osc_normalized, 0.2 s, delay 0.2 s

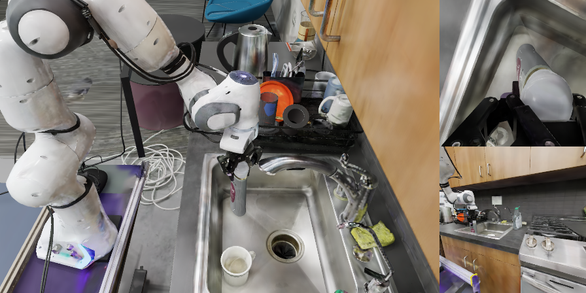R 426 167 48, 0 0 -100, 90 44 0, 50. Camera 394 -527 794, -3 74 -67, 100 4 0

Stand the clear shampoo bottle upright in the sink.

[-0.007, -0.002, -0.008, -0.006, 0.011, 0.014, -1.00]
